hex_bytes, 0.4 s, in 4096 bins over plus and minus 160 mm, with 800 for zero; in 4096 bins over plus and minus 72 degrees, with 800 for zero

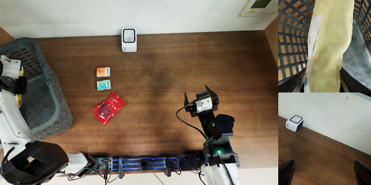R 225 653 246, -19 15 97, 92 -33 23, 79. L -499 623 270, -43 81 40, 90 40 14, 37. Camera 895, -1 94 35, 100 1 0

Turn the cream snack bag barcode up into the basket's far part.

7FB7FA7FA8008008002B678AA1DD3A8525C4719FFF
